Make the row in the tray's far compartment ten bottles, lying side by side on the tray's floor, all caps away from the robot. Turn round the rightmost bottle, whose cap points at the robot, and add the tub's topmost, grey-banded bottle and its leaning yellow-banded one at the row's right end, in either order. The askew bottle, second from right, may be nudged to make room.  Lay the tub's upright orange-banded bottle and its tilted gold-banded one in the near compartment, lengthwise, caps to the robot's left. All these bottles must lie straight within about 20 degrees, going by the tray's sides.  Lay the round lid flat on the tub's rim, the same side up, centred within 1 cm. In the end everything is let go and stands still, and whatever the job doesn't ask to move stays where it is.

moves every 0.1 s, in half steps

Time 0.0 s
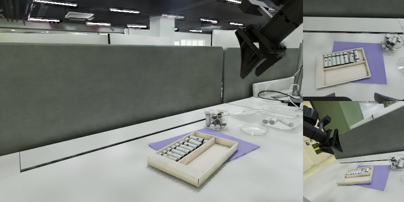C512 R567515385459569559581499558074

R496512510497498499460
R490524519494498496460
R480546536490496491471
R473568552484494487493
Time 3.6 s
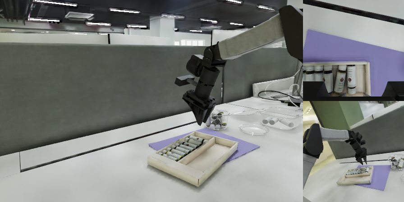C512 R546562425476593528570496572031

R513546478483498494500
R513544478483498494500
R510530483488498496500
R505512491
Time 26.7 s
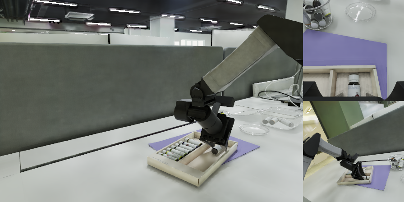C512 R559581411555563555572498430042

R498496501
R498496501
R498496501
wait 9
R500496500500500500493
R500496500500500500493
R500496500500500500487
R500496500500500500487
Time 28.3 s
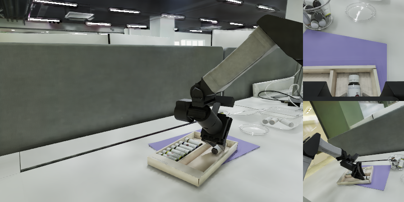C512 R559581411555563555572498430025

R500498500500500500487
R500498500500500500488
R500498500500500500493
R500498500500500500489
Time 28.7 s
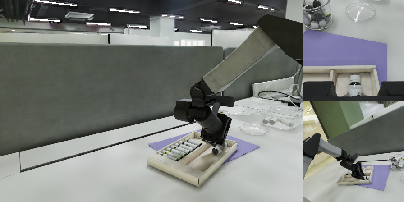C512 R559581411555563555572498430019

R500498500500500500493
R500498500500500500493
R495478504504500505493
R489456509507500508490
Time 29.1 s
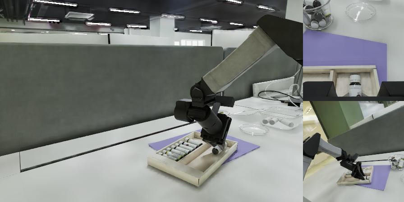C512 R559581411555563555572498430019

R483422516515500516490
R477388522520500522490
R473382528522488523490
R474396528518474519490
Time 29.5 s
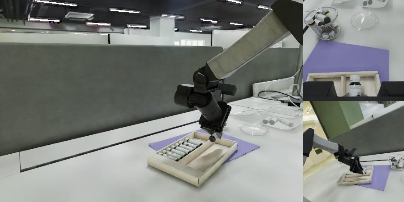C512 R557568414549562561573508433019

R482442525513462510490
R482478525506452504490
R480496530504448500490
R473494535503444503490
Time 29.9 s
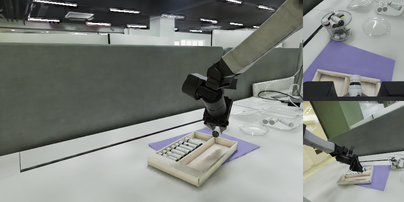C512 R558566414538561569586505449019

R464482538507442508490
R458472541508440510490
R457468539509438511490
R457470539508438510490
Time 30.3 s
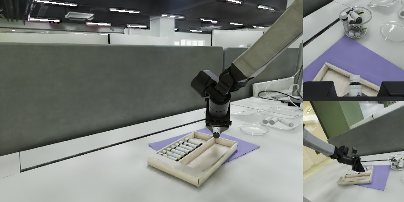C512 R556568417520562576596503472019

R460472534510436509490
R459472532509436507490
R461472527509434507490
R459468527509434507490
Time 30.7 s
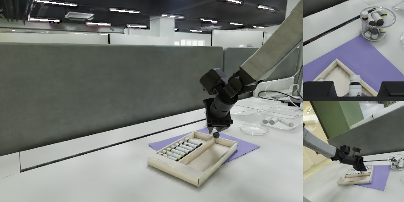C512 R555569420500564577600501499019

R463468526509434507490
R462466524509434507490
R463468521509434507490
R464470519509434507490
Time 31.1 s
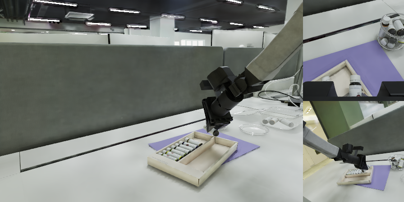C512 R553569424481564574597500525019

R467476513509434505490
R468480511509436505490
R468488506509440505490
R469492504509444505490
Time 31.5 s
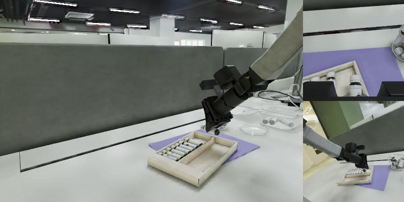C512 R552569424463565566587500549019

R470494506509454507490
R474502504507458506490
R474506506507458506490
R478510505505464507490
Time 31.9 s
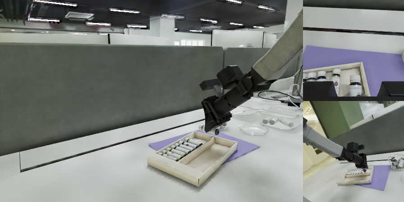C512 R551569424452565559577499563019

R479512506504468505490
R480506508505476507490
R480502508505482507490
R482500509503488507490
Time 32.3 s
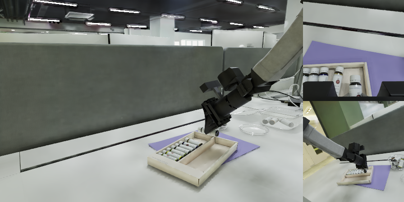C512 R550570423448565555572498570019

R485500510503492507490
R485500510503492507490
R487500510503494507490
R489500509502494506490
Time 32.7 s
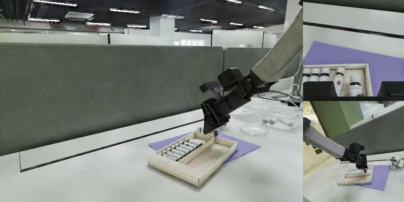C512 R549571424446564554570499571019

R492496507502496506490
R494494507
R495494504
hold
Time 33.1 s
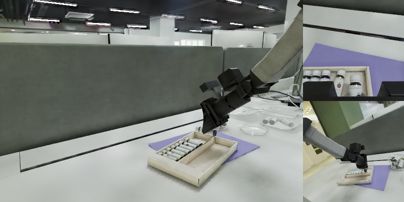C512 R548570425443562554569500572019

hold
hold
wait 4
R491506506
R481510512502500499490
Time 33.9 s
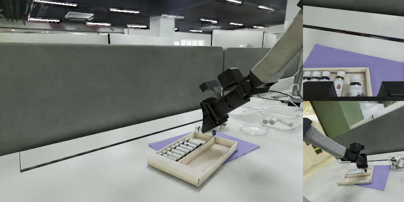C512 R548570426443562554569500572019

R474514517
R474518517
R477522512
R481526507502500499490
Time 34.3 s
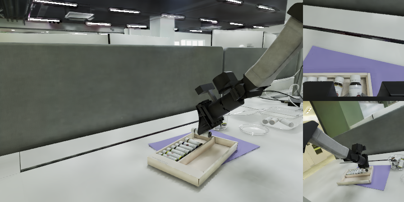C512 R545573429442562554568500573019

R490530502
R494532502
R491524495
R487518490501502497490
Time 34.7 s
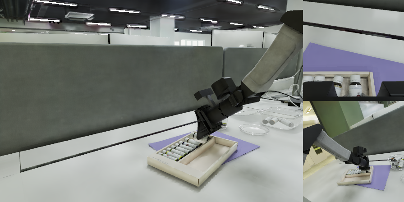C512 R544578429442562553568500573019

R482510483
R482510477496502495490
R490512480496504495490
R497514482493506494490
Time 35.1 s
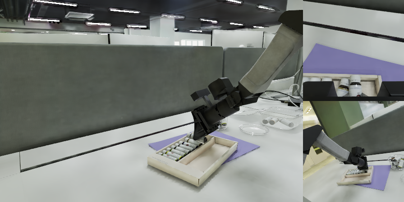C512 R541578427441561552566500575019

R499514481493508494490
R498514479493508494490
R495516476491506493490
R491516471491506493490
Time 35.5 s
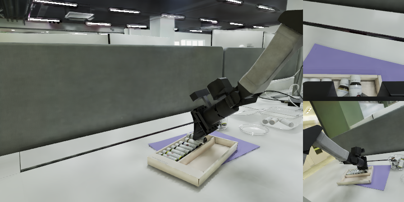C512 R540578427443562554568499574019

R490516470489504494490
R492516471489504494490
R492514471490502496490
R492514471490500496490
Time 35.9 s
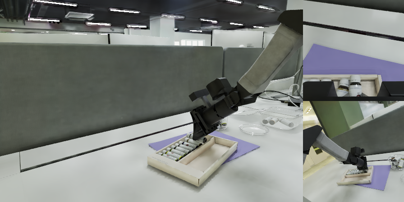C512 R540578427444562555569498573019

R492514471490500496490
R492514471490500496490
R492514471490500496490
R493514473490498497490
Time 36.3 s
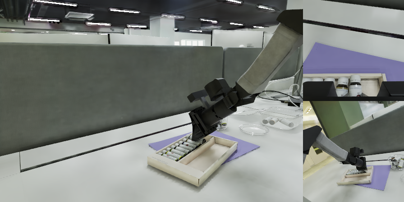C512 R539579424445564553568499573019

R502508484493500499490
R510504498
R512502502
R512502502
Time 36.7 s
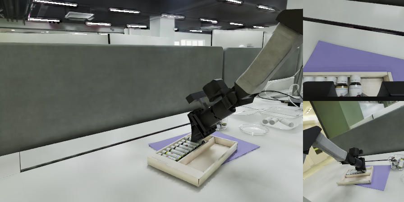C512 R538580423445565552568500573019

R511502500
R506500500
R504498500
R503498501
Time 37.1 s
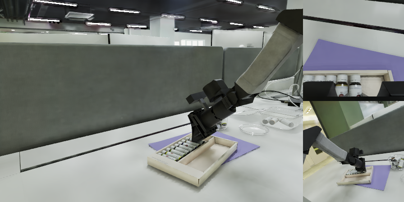C512 R539580422445566551569501573019

R503496503
R501496504
R500494504
R500494504
R500494504
R500494504
R500494504
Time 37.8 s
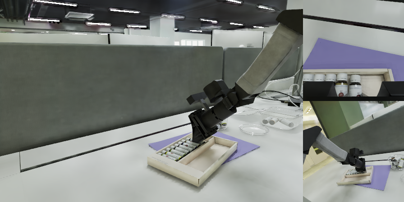C512 R539581422445567551568501573019

R500494504
R500494504
R500494504
R500494504
R500494504
R500494504
R500494504
R499494503503500501514
R499494503503500501510
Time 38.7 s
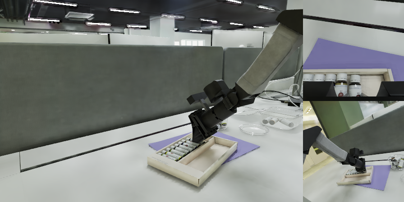C512 R539581423445566551569501573026

R499494503502500499508
R492496497500498500495
R493496499
R493496499
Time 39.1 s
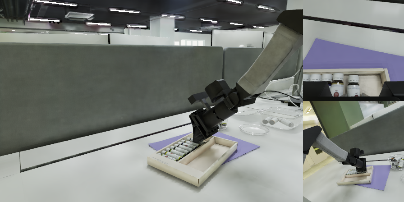C512 R540580423445566552569500572027

R493496499
R491476504503500503500
R489458509509500505500
R489426515512500508500
R489402522517502510500
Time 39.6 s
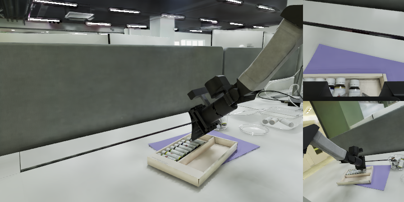C512 R538574424443562554569499573027

R513412538509510511500
R537434550500520511500
R548464550491524510500
R566482557484530509500
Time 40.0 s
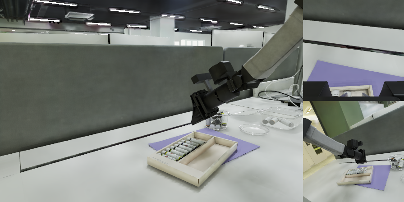C512 R541563431443556560573500568027

R573486559480534510500
R566486555480530510500
R566486557480532510500
R568494557476534510500
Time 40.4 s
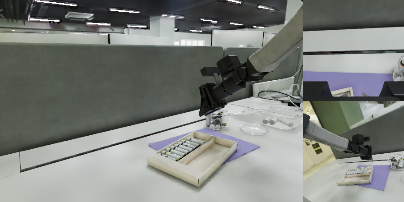C512 R551557440450556566582508556027

R563504548476532510500
R570514550473532509500
R575532547471534508500
R575542547468534506500
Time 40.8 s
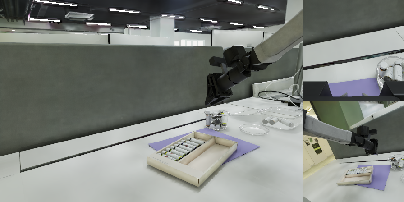C512 R559548450455555570588516544027

R578550548466534507500
R580554548464536506500
R575554541464534506500
R574554539465534505500
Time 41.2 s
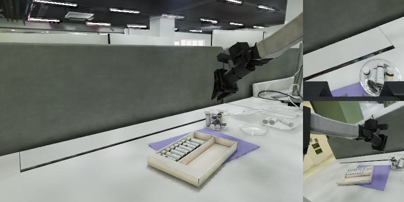C512 R569546459462558572592524530027

R570556534465532505500
R565558532467530505500
R556564521471526503500
R547576515470526501500
